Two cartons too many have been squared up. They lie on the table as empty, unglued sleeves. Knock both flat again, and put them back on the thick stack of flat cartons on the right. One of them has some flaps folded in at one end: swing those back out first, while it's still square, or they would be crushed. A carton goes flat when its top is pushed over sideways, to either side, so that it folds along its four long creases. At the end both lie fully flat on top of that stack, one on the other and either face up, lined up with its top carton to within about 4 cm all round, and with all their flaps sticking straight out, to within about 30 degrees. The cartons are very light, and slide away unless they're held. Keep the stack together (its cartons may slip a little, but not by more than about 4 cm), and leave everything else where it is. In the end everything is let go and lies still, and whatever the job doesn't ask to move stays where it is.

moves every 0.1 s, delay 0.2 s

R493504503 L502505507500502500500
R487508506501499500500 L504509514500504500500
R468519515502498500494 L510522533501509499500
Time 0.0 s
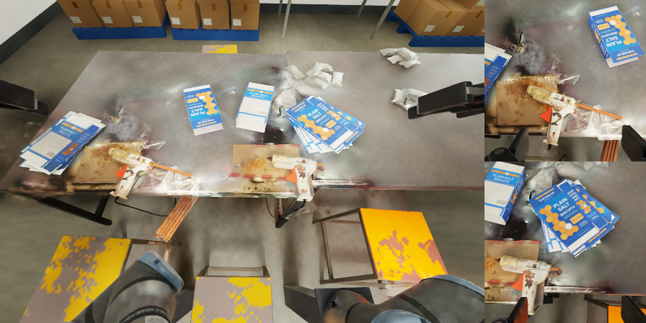C560 R590566314499588548600498505087 L407561305496587550600501506087

R452530523503496501494 L515534550502514499500
R434540531504495501488 L520546567502519498500
R422547536505494501488 L524554579503523498500
R415552539506494501485 L527559587503525498500
R410554540506494501489 L529562591503526498500
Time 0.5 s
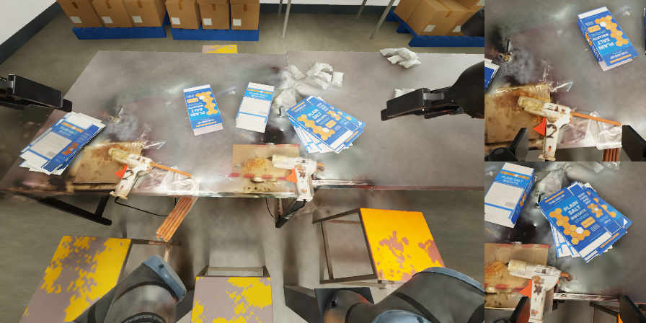C560 R579572319497587550600499507083 L409568316502586551600501495087

R408556541506494502485 L530564593503527498500
R407556541506493502489 L531565593503527498500
R407557541506493502486 L531565593503527498500
R407557541506493501489 L530564594503527498500
R408557541506493501485 L530564594503527498500
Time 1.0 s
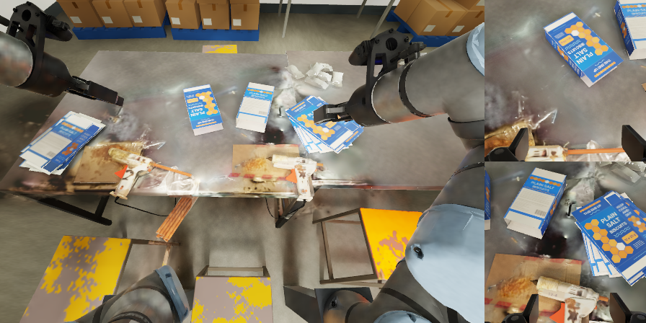C560 R552588331493583555599500514069 L416587343518584551595499469087

R408557541506493501489 L530564594503527498500
R408557541506493501485 L530565594503527498500
R407557541506493502488 L530565594503527498500
R407557541506494502486 L530565594503527498500
R406556542506494502489 L530565594503527498500
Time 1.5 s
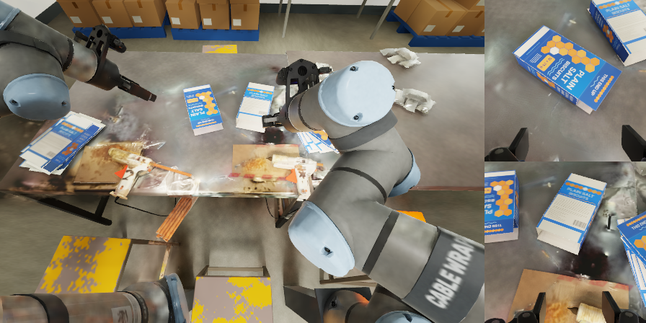C560 R524605343487580559598500521055 L424606371533583546582498443087

R407556542506494502486 L529564592503527498500
R407556542506493501489 L529564590503526497500
R409558542507493501486 L526558581503524498500
R411560543507494501489 L523552572502521498500
R420566543507495502491 L518540556502517498500
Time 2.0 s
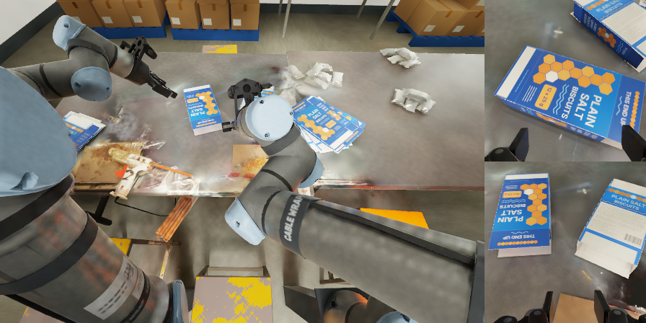C560 R496622355482576563596500527041 L432625400546580537564499423087

R428572543508496502494 L514531542501513499500
R442570539507498502500 L510520527501508499500
R454567535507498502500 L507512516501505499500
R467554526505499502500 L504507508
R476542520504499502500 L503503504
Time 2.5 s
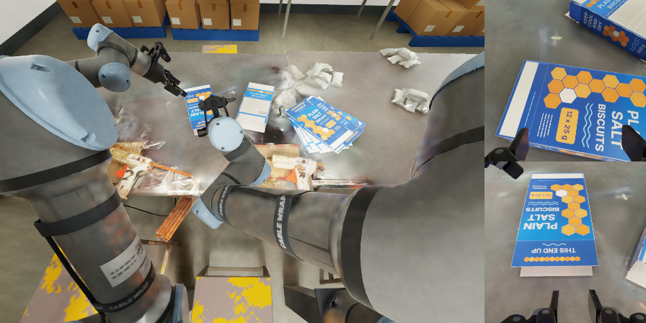C560 R473641367477570567595500532031 L436636416553579530550500413087

R485527512503500501500 L502502502
R491516507
R495508504
R497504502
R498502501
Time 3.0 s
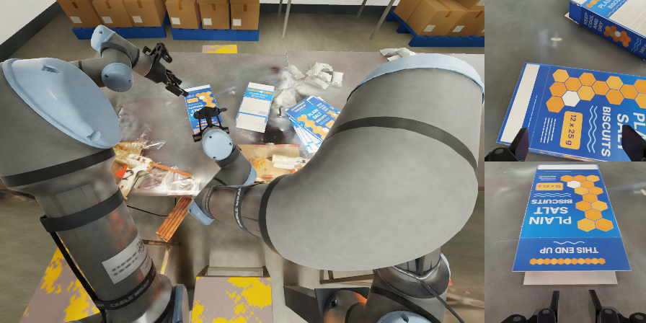C560 R466653373476567570595500532031 L437637417554579530548500413087

hold
hold
hold
hold
hold
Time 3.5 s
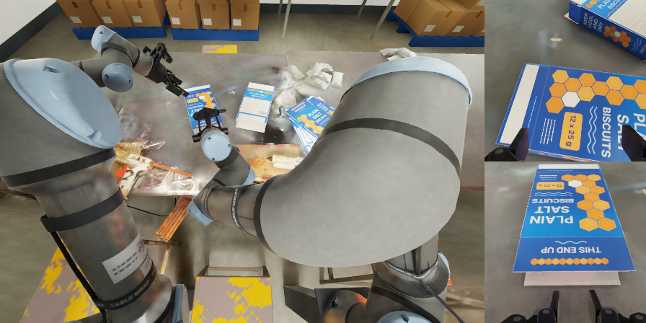C560 R465654373476567570595500532031 L437637418554578530548500412087

R500504504500500500493 L503504500
R499508507500500500493 L507508501
R497516515500499500478 L516520504
R495523523499499500478 L524531506499499501500
R493522528499499500474 L527536507
R492519531499500500478 L527537508
R493514528500500500482 L522533506
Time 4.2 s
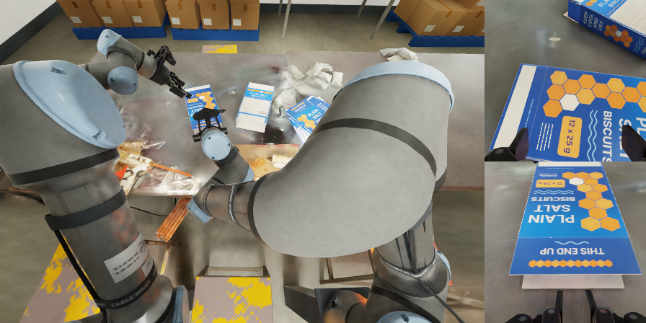C560 R464657376476567570594500533021 L440641418554579530548500413087

R494510524500500500491 L516529505
R496507517500500500493 L511524503
R498504511 L507520502
R500503506 L504514501
R501502503 L502510501
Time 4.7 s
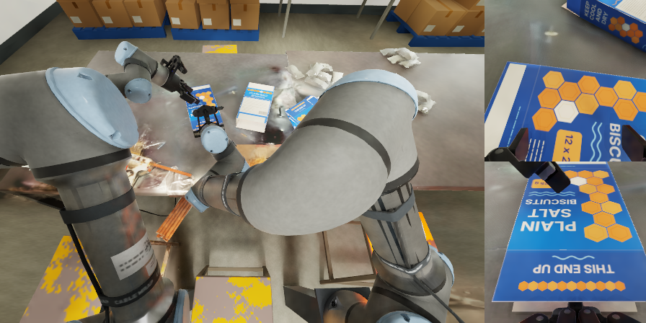C560 R462661383475567570594500533001 L446650420553579530549500413087

R501501502 L501506500
R501501501 L501504500
L500502500
hold
hold
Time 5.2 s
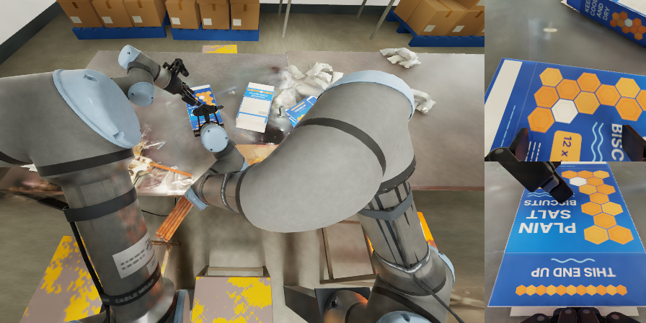C560 R461661385475567570594500533000 L447653420553579530549500413087

hold
hold
L500501500
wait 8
L500501500
hold
L500502500
L500502500
hold
hold
hold
hold
L500502499
hold
hold
R500494501
R500488501
R500478502
R500468503 L500501499
R500463504
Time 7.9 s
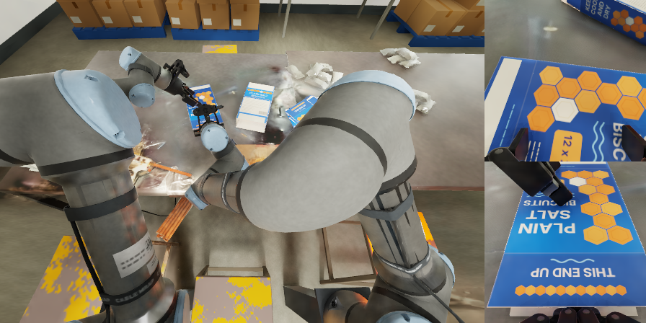C560 R462661385475567570594500533000 L447654421553579530549500413088

R500460505
R499466507
R498474509
R498483508
R498489506
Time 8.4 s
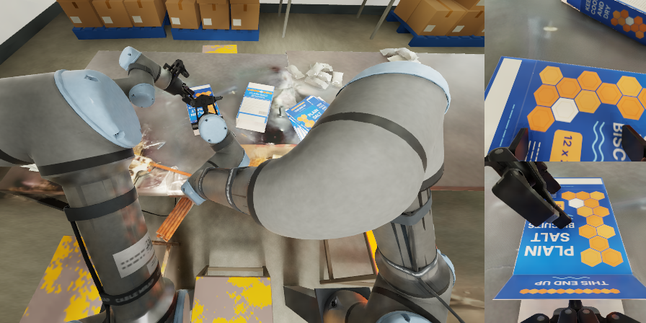C560 R461651386476567570594500533000 L447654421553579530549500413088

R499494504
R499496503
R500497502 L500500499
R500497502
R500498501
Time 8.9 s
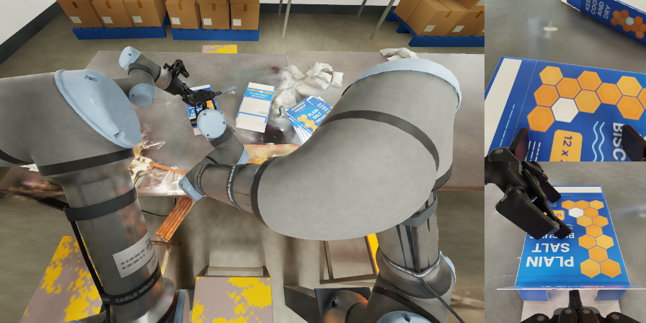C560 R461648387476567570594500533000 L447654421553579530549500413088

hold
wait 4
R500507500
R500513501
R500525501
R500536502 L500499499
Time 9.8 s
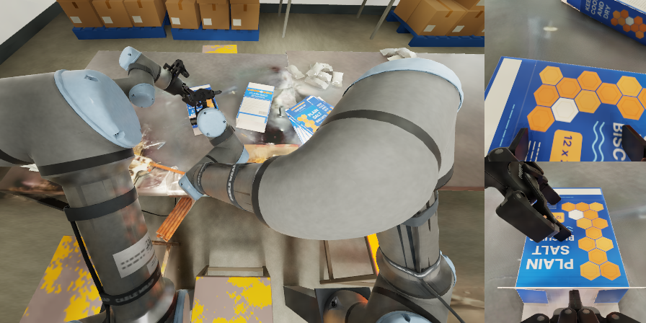C560 R461647387475567570594500533000 L447654421553579530549500413088

R499539505
R498539509
R496534513500501500514
R495528516500501500510
R495520516500501500522
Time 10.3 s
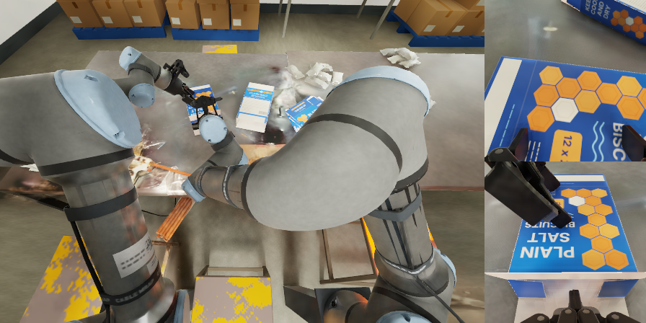C560 R460656389475567570594500533000 L447654421553579530549500413088

R495513516500500500522
R497508512500500500538
R498506508500500500531
R499505504500500499529
R500504502500500499522
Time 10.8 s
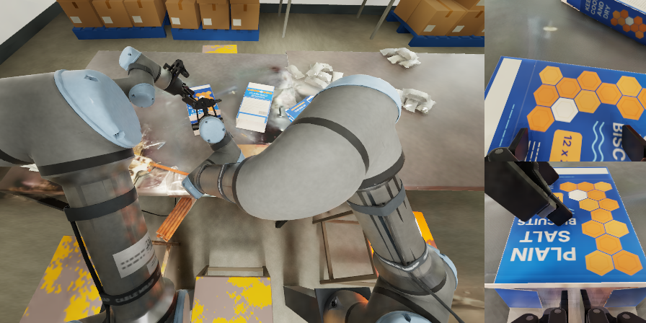C560 R459661393476567570595500533018 L447654421553579530549500413088

R500504501500500499515
R501504500500500499505
R501504500500500500505
R501503499500500500505
R501503499499500500505
R501503499499500500505
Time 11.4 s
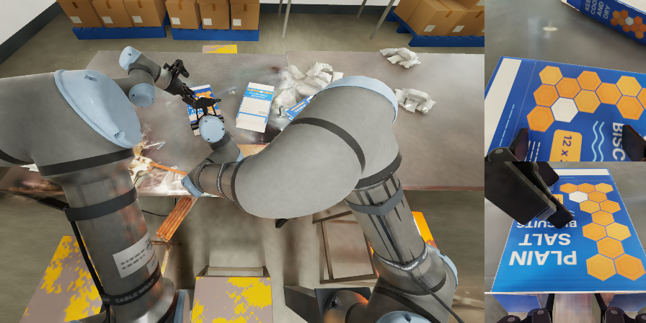C560 R459661394476566571595500533038 L447654421553579530549500413088

R501503499499500500505
R501503499499500500505
R502503497499500499511
R502503495499500499511
R503503493499500499517
R504503490500500499517
R504503489500500500529
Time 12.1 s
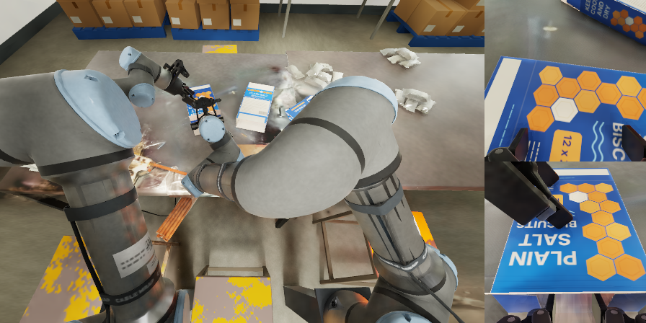C560 R459661394475566571594500533038 L447654420553579530549500413088

R504503489500500500529
R504503489500500500540
R504503489499500500540
R499501490499500500540 L500499500
R494499492500500500540
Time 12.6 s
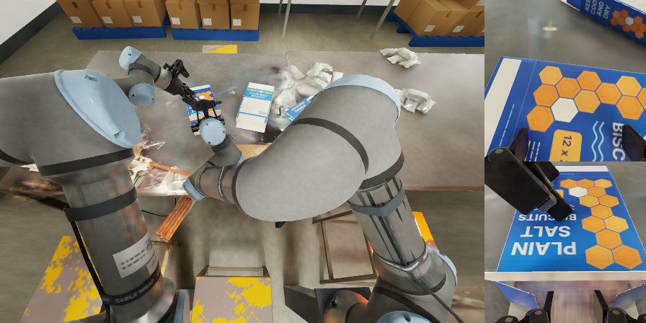C560 R460662391476566571594500533043 L447654420553579530549500413088

R489496493500500500522
R487496494500500500507
R494496496500500500507
R500495499
R511495502
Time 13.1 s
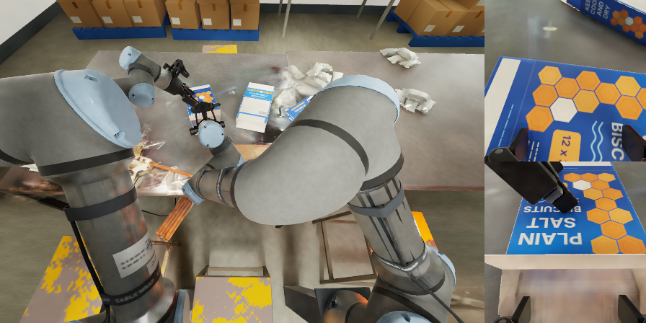C560 R458663389476567570594500533084 L447654420553579530549500413088

R519496505
R521497505
R519497505
R516493497
R513489489 L500500500
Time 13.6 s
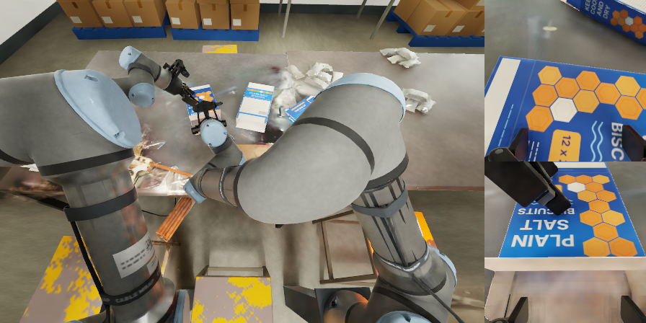C560 R461662390476567570594500533087 L447654420553579529549499413088

R515483480
R517478474
R522479480500500501477 L500501500
R526483489500500501477
R529487499500500501460
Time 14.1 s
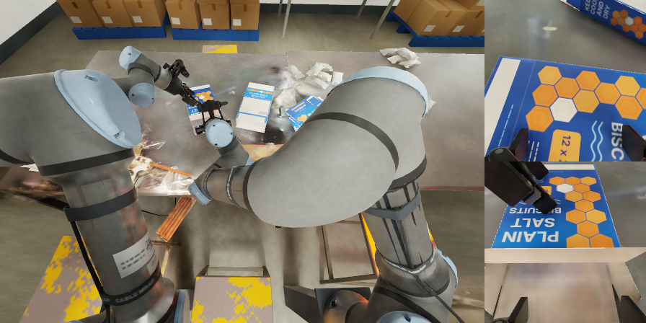C560 R466659387476567570594500533087 L447654420553579529549499413088

R533491508500500500460
R530493510500500500460
R527495511500500500466 L500502500
R519496508500500500473
R512497505500500500484
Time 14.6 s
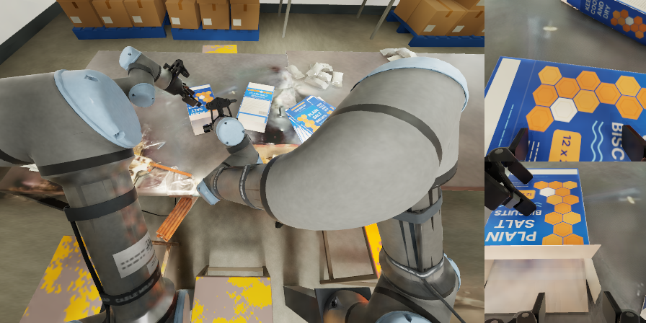C560 R475655387476567570595500533052 L447654421553579530549500413088

R507498502500500500487
R504498501500500501494 L500502500
R502498500 L500502500
R501498500
hold
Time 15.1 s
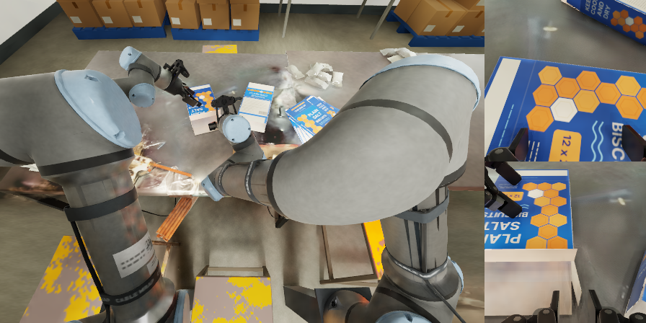C560 R478655389476567570595500533031 L447654421553579530549500413088

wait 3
L499501499
hold
R499504505
R497506510
R495510519500499499500
R493514526
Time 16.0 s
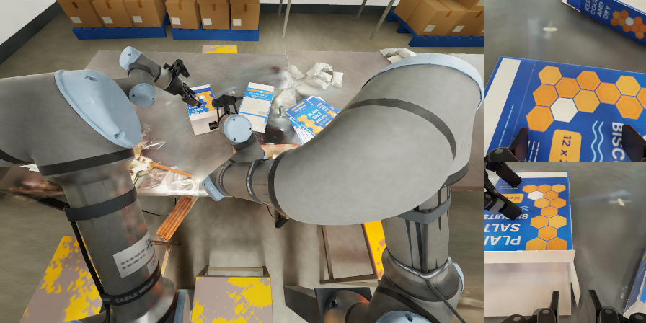C560 R478654389475567570595501533031 L447654421554579530549500413088

R492514527500499499493
R492512527500499499493
R493509522500500499486 L499500499
R494507518500500499486
R496505512500500499472
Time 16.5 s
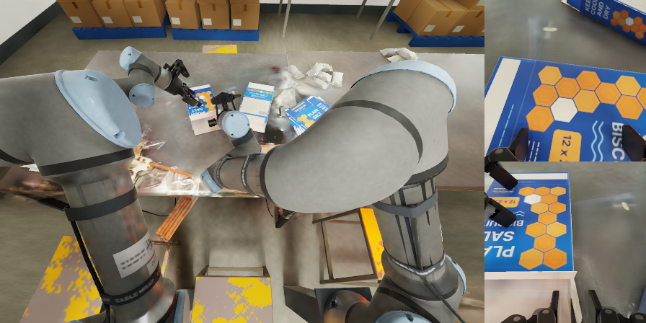C560 R476657395475567570594500533030 L447654421554579530549500413088

R497504508500500500476
R499503505500500500478
R499502503500500500483
R500502502500500500489
hold
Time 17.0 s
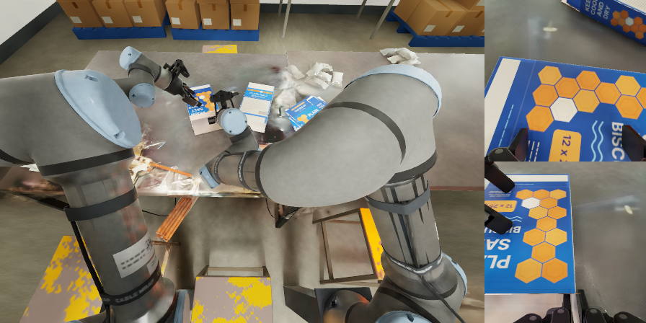C560 R475658399475567570594500533007 L447654421554579530549500413088

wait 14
L496492497
L492485495
L481465489
L471445484
R499494500 L468431467
R499487500 L468422451
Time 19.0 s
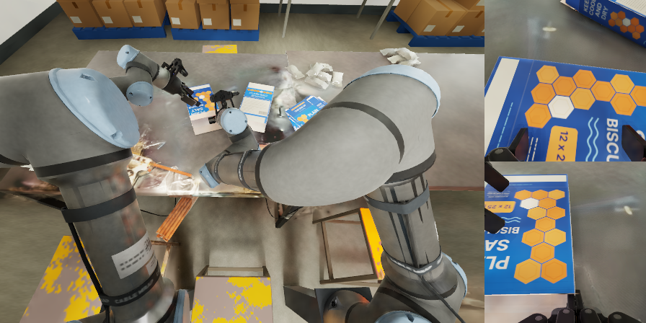C560 R475658399475567570594500533003 L446651419553579529549499413088

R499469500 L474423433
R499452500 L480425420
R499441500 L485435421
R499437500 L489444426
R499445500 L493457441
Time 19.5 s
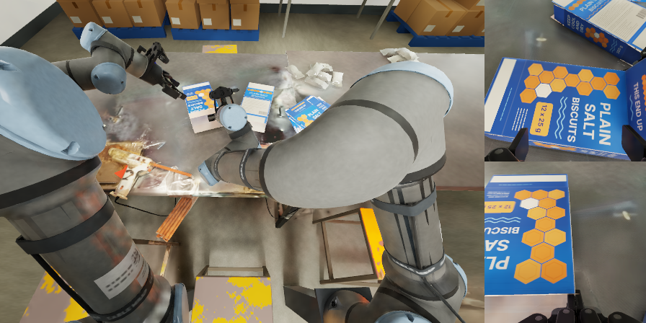C560 R475653399476567570594500533003 L437630404553579529549499413088

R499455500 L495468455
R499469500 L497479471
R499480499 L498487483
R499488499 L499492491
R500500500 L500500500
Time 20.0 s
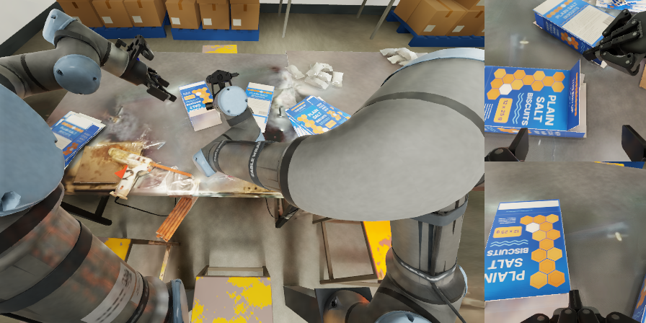C560 R475639399476567570594500533000 L436618387553579529549499413088

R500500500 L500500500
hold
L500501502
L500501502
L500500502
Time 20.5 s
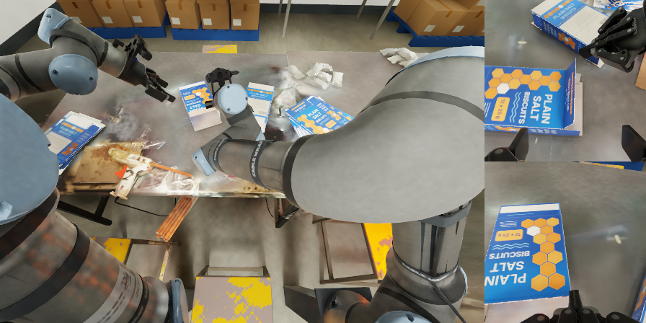C560 R475637399475567570594500533000 L436617385553579529549499413088

L500500502
R503504495500497500514 L500501502
R507509490499494500511
R508519487499492500525
R510527486500491500525
R506536492500493500527
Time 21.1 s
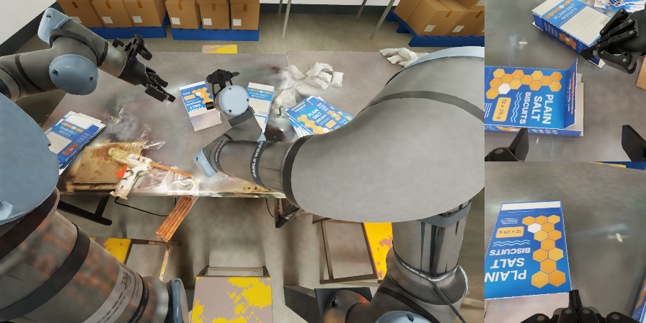C560 R475639398474567569594500535003 L436617386553579530549500413088

R503545498500495500519
R501542501500497500518
R500536503500498500510
R500525503500499500507
R499515502
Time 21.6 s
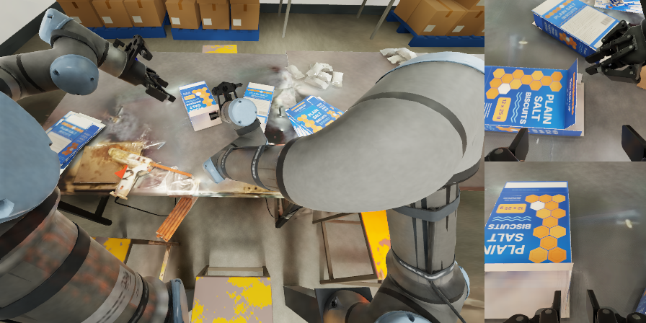C560 R477649396469567567591500541030 L436617386553579530549500413088

R499507502
R499503502
hold
hold
hold
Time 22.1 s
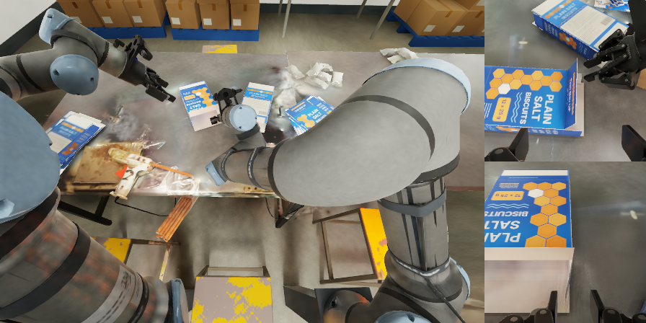C560 R477655397469567567591500542035 L436617386553579530549500413088

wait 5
R498502505
R496505510
R492509518500500500495
R489512524500501500495
R489511526500501500489
R489510526500501500489
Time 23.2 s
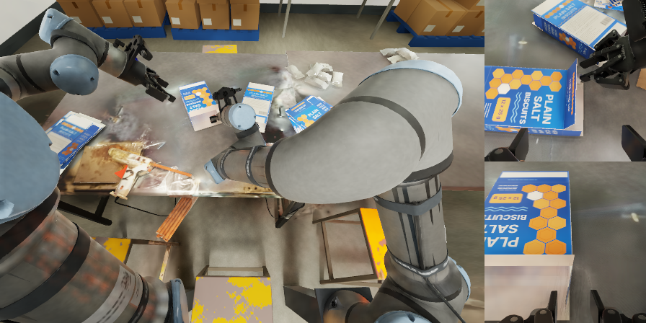C560 R476655399469567567591500542035 L436617386553579530549499413088

R491507522500500500484
R492505518500500500487
R495503512500500500472
R497502507500500500476
R498502504500500500478
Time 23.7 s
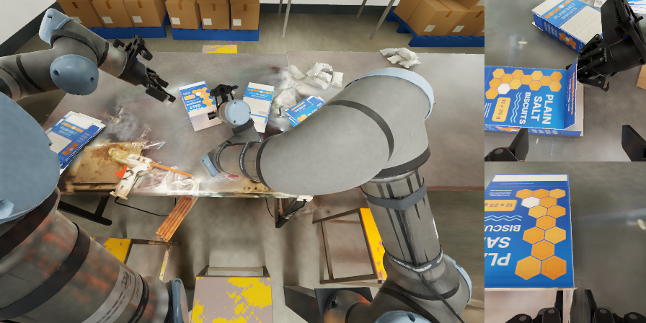C560 R473658406469567568591500541022 L436617386553579530549499413088

R499501501500500500483
R500501500500500500489
hold
hold
hold
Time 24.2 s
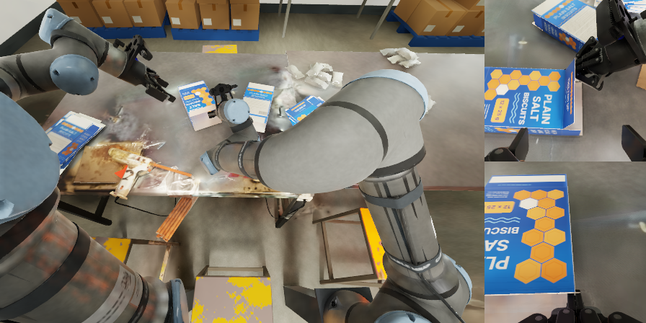C560 R472658408469567568591500541003 L436617386553579530549499413088

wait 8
R500493500
R500486500
R500468500
R499450501
R499439501
R499435501
R499443501
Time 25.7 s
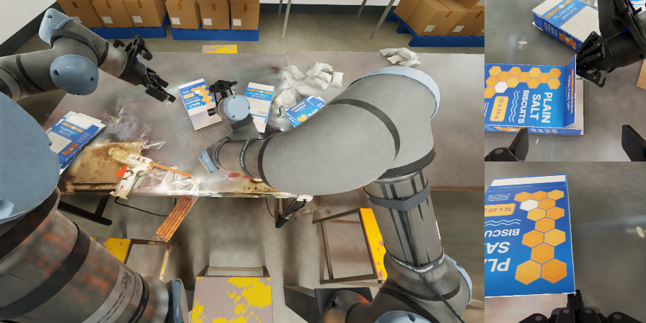C560 R472653407469567567591500541003 L436617386553579530549500413088

R499452501
R499467501
R499478501
R499486502
R499490502
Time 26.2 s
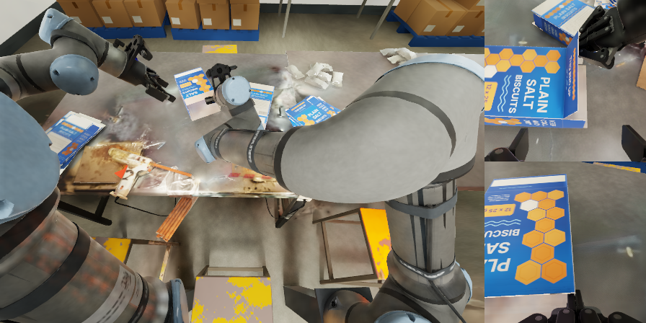C560 R472639407469567567591500541003 L436617386553579530549500413088

R499492502
R499494501
R499496501
R499498500
hold
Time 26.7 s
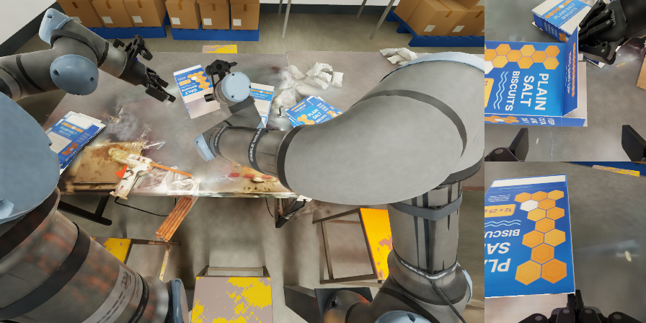C560 R472636408469567568591500541003 L436617386553579530549500413088

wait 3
R508501499 L497495493499497500500
R516501498500499499497 L495491487499495500500
R540501494500498499497 L488478469498488501500
R561501492500497499497 L482467453498482502500
R582501489500495500497 L477457439498476502500
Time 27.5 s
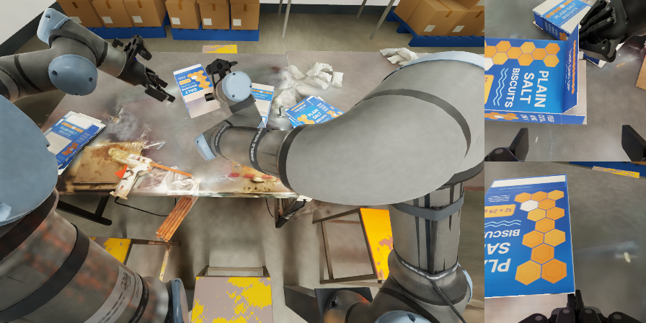C560 R473635408469567568591500542003 L435616385553579530551499414088

R597501487500495500497 L473451429497472502500
R606500486500494500497 L471448423497469502500
R611500485500494500497 L470446419497468503500
R614500484500494500497 L470445418497468503500
R615500483499494500497 L470445417497467503500
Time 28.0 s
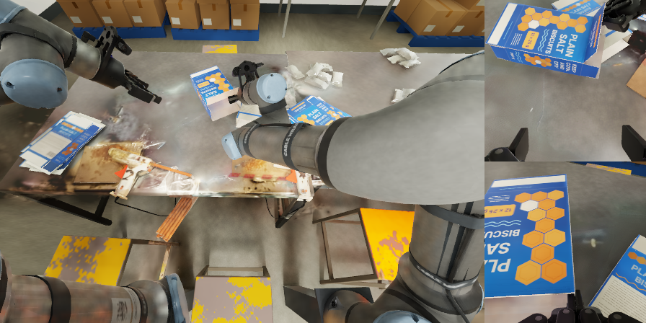C560 R497635405466567566589500546003 L428603367543581540570498429088

R615500483499494500497 L470445416497467503500
R615500483500494500497 L470446416497467502500
R615500483500494500497 L470446416497467502500
R615500483500493500497 L470446416497468502500
R615500483500493500497 L470446417496468502500
